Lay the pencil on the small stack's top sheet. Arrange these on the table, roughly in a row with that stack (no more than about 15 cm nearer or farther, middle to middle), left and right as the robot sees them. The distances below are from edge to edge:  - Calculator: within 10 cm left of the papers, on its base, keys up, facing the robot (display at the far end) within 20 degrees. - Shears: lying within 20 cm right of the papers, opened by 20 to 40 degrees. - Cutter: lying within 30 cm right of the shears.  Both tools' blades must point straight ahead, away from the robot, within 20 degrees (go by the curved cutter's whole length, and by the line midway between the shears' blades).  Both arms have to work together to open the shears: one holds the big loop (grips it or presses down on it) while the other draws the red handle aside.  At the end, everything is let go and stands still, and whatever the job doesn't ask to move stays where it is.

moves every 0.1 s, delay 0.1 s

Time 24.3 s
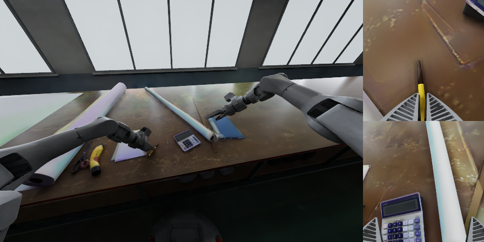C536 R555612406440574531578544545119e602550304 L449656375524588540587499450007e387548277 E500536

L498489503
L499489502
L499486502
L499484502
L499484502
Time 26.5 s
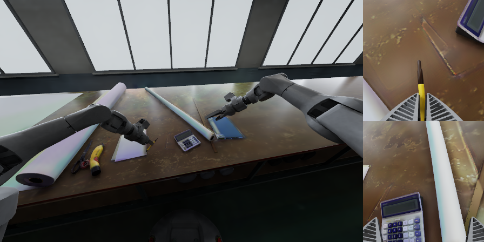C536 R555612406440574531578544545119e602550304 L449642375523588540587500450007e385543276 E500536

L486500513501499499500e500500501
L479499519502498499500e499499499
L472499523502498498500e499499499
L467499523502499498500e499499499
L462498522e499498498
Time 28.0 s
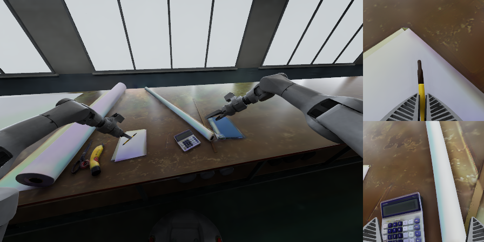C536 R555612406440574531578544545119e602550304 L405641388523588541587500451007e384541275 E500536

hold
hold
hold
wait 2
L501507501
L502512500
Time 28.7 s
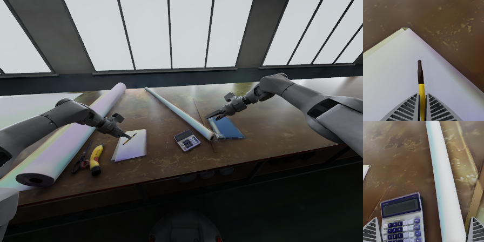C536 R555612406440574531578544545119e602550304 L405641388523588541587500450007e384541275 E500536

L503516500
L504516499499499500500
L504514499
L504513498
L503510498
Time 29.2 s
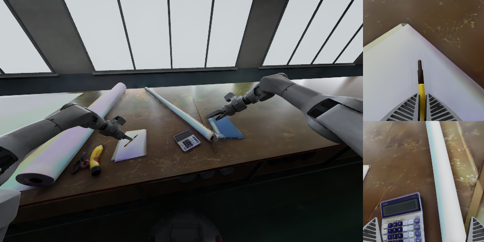C536 R555612406440574531578544545119e602550304 L406646389522588541587501451007e385543275 E500536

L502510499
L502510499
L501511499
L501510499
L500510499
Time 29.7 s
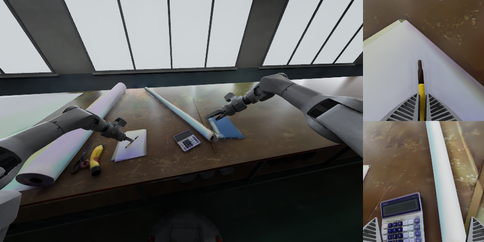C536 R555612406440574531578544545119e602550304 L406649389523588541587500451007e385545276 E500536

L500509499e502509500
L500509499e502508500
L503510496
L501509497
L501507498
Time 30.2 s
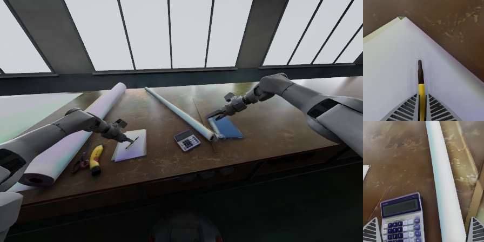C536 R555612406440574531578544545119e602550304 L406652389523588541587500451007e386547276 E500536

L501507498
L500506499
L500506499
L500506499
L501506499
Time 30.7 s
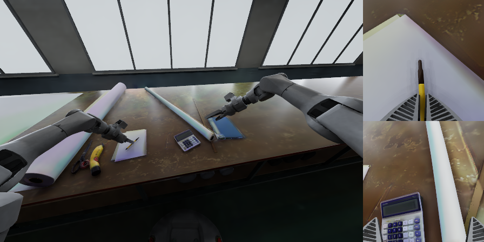C536 R555612406440574531578544545119e602550304 L406653389523588541587500451007e386548276 E500536

L500506499
L500506499
L500506499
L500506499
L500506499
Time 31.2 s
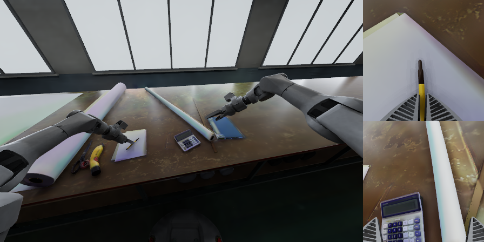C536 R555612406440574531578544545119e602550304 L406655389523588541587500451007e386548276 E500536

L501506499
L500506498
L500505498
L500504499
L500503499
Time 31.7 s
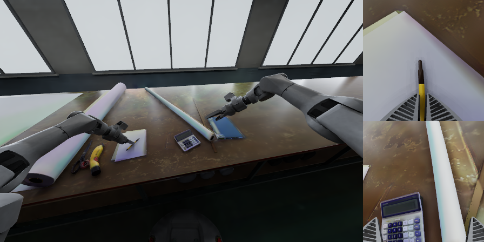C536 R555612406440574531578544545119e602550304 L407656388523588541587500451007e386549276 E500536

L500503499
L500503499
L500503499
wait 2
L500501500500500500521
L500501501500500500521
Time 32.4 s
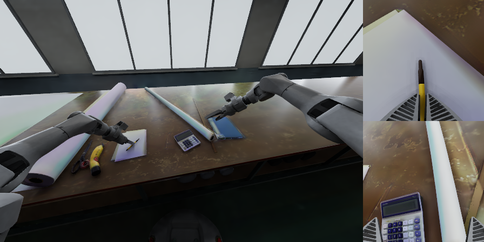C536 R555612406440574531578544545119e602550304 L406656388523589541587500451010e386549276 E500536

L500500501500500500514
hold
hold
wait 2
L500495500
L500489500
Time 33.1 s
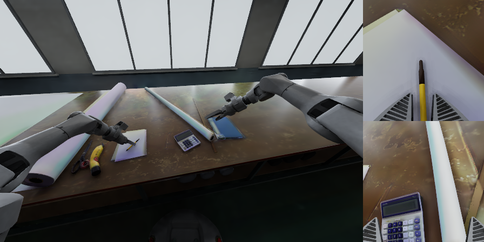C536 R555612406440574531578544545119e602550304 L406656388523589541587500451026e386549276 E500536

L500485500
L500487501
L500488501
L501486500
L501483501
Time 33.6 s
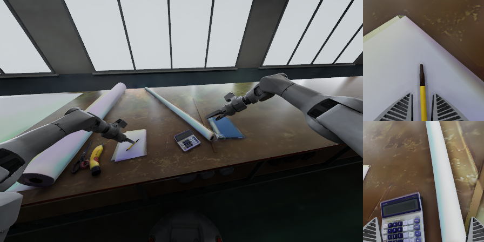C536 R555612406440574531578544545119e602550304 L406650388522589541587501451026e385546275 E500536

L501483500
L501484501
L500485501
L501484501
L501484501
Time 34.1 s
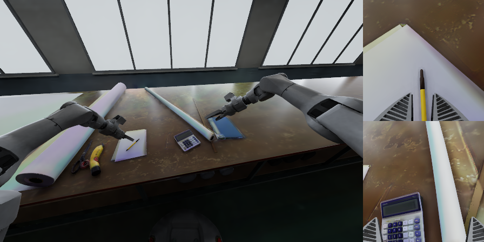C536 R555612406440574531578544545119e602550304 L406644388522589541587501451026e384544275 E500536

L501490500
L501496500
hold
hold
hold
hold
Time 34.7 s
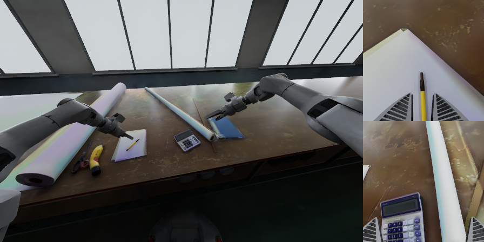C536 R555612406440574531578544545119e602550304 L406640388522589541587501451026e384542274 E500536

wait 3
L504500501e500500501
L515500504502503499500e500499501
L531500508505506497500e500497502
L546498511507509496500e500496503
L558494512508509494500e500495504
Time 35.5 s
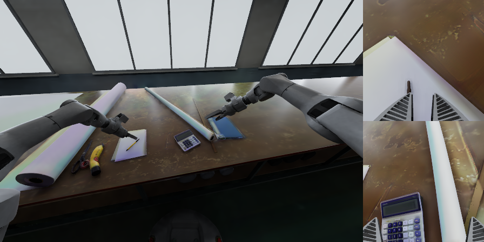C536 R555612406440574531578544545119e602550304 L416641389528586542584499446026e384541274 E500536

L569490511509509491500e500494503
L574487507510507488500e499493502
L575483503510503486500e499493500
L569480500508499484500e498493500
L561479497505495482500e498493500
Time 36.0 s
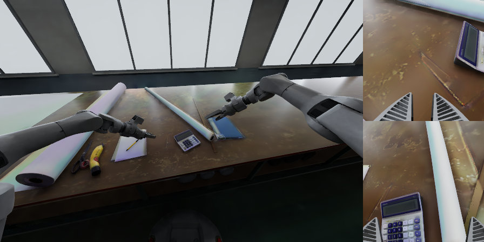C536 R555612406440574531578544545119e602550304 L456637388551570549577488438026e384539275 E500536

L547478498503491482500e498494498
L533480500501487483500e497495497
L520487499498484484500e497496496
L508492499497483486500e497496496
L498496499496483488500e497496496
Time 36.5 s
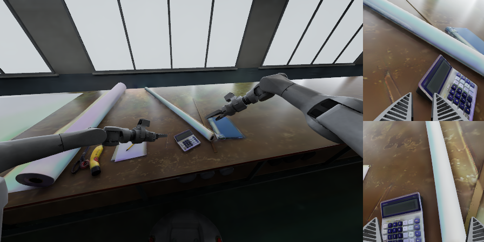C536 R555612406440574531578544545119e602550304 L472631385557557559582464455026e383537274 E500536

L492498501495484491500e498497496
L490500502496487494500e498498497
L493503499498493497500e499499499
L497500501500497499500e500499500
L498497504
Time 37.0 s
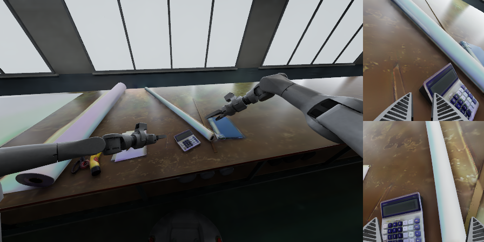C536 R555612406440574531578544545119e602550304 L469632384551555566584452475026e382536272 E500536

L499500502
L498501501
L498501501
hold
L503499504500499499500e501501504
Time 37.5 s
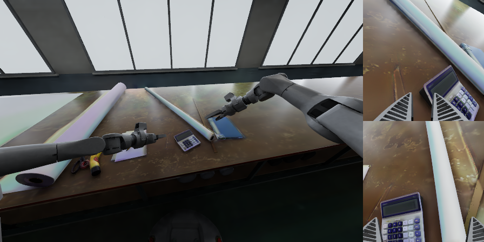C536 R555612406440574531578544545119e602550304 L469632384551554567584452476026e382536274 E500536

L514495511500497496500e504504511
L529487521500495493500e509508521
L542482529499493490500e515511531
L552481532498492489500e521511540
L559482532496491489500e529508547
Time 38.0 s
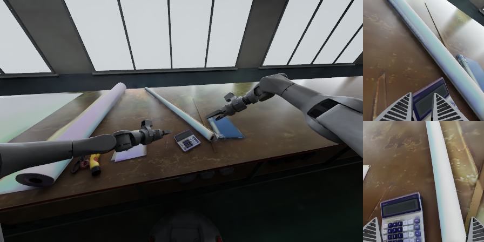C536 R555612406440574531578544545119e602550304 L480628392550551570580442485026e387538282 E500536

L564485528493490490500e538503552
L565492520491490493500e546497554
L562500510489490497500e554490554
L555507500488490501500e560483550
L543511491488490506500e565477543
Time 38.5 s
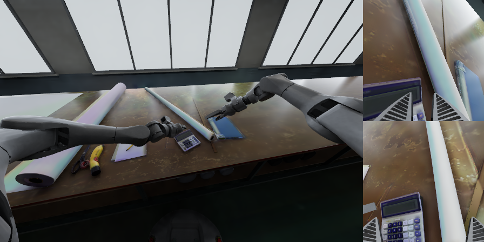C536 R555612406440574531578544545119e602550304 L509631398539562568574435517026e411536307 E500536

L528514484489489511500e568472535
L512513481491489514500e568470527
L497509480493490516500e565469518
L485503482495490517500e559470510
L479497485498490516500e552474504
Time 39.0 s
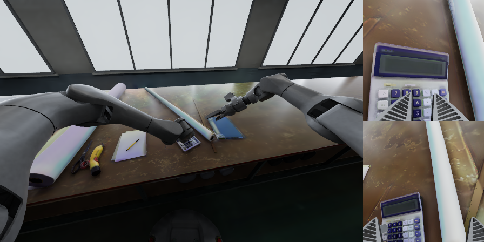C536 R555612406440574531578544545119e602550304 L510641388510579560580458542026e438525319 E500536

L478493489500491514500e544479500
L481491493501493511500e533484498
L489492498501496506500e519490498
L497496501e508495499
L500499502
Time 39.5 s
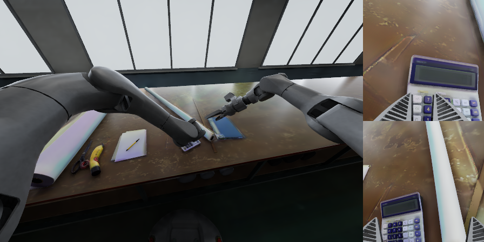C536 R555612406440574531578544545119e602550304 L501639383487580559581474553026e455517319 E500536

L501499502
hold
hold
R494505500500499500500e500504500
R477516498501498500500e497510499
R456528494501497500500e494518497
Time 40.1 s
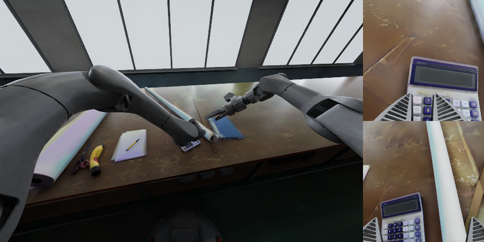C536 R553613407440574531577544546119e601551304 L501638383487579559581474553026e456516319 E500536

R442536487500496500500e491523497
R438536484500496500500e490523497
R445531482499497501500e492521496
R463522485e494515497
R484512492e498508498
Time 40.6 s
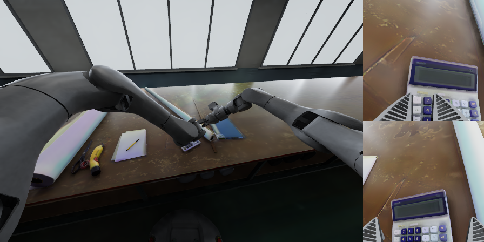C536 R528627401438573529575544549119e598559302 L501638383487579559581474553027e456516319 E500536

R495504497
R498501500
hold
hold
hold
R499507503500500500474 L500503504500500500522
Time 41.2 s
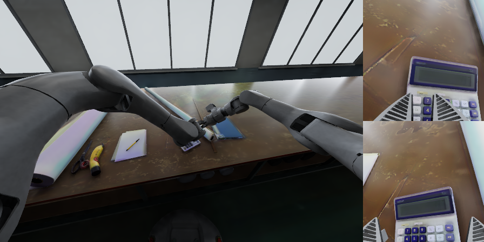C536 R525628400438573528575544550119e597561302 L501638383487579559581474553027e456516319 E500536

R498512505500500500474 L500504508500500500522
R498515506500500500489 L501506508499501501512
R498511506 L501506506e494511502
R499512505500500500462 L501506505499501500524e493512502
R499513506500500499462 L500508503499500499524
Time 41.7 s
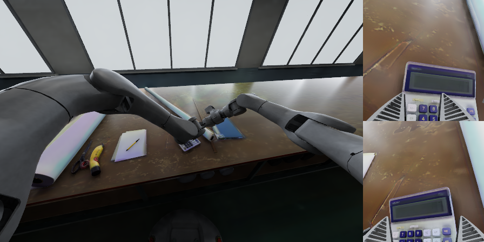C536 R524633402438573528575544549083e595562303 L501639387486579560581474553052e455518319 E500536

R499515507500500499480 L502506505499500500513
R498514507 L503505506
R498513507 L504505505
R498513507 L504505504
R499507505 L504504502
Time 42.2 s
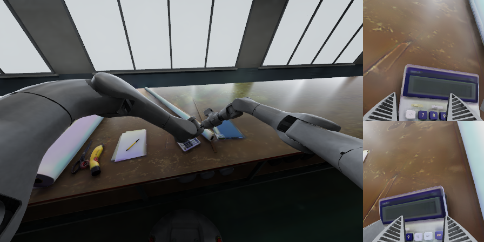C536 R524641405438574528575544549053e590564304 L500641390486579559581475553069e455521319 E500536

R499507503500500500495 L503508500500501499513
R500510502500500500495 L503511500500501500513
R500512501 L502512501500501500507
R500513500 L502511502e499512501
R500512500 L501511501
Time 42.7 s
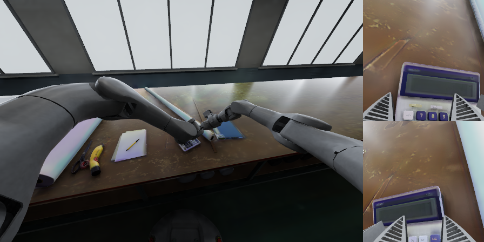C536 R524644406438573529575544549048e587565305 L501644392486579560581474553081e456523319 E500536

R500511500 L501511500
R500510500 L503509501
R500509499 L504508501
R501509499 L504507500
R501508499 L504507500
